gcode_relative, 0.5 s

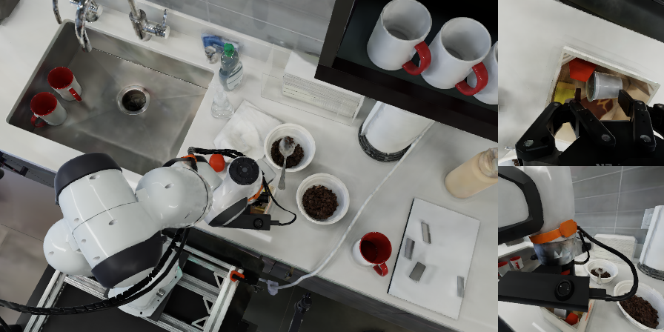R 253 -171 50, -2 1 -100, -34 94 2, 55. Camera -8 -307 1401, 27 12 -96, 41 -91 0

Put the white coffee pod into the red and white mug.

G91 G1 X-1.5 Y0.8 Z-2.6 A0.0 B-0.2 C-1.7 S55.2
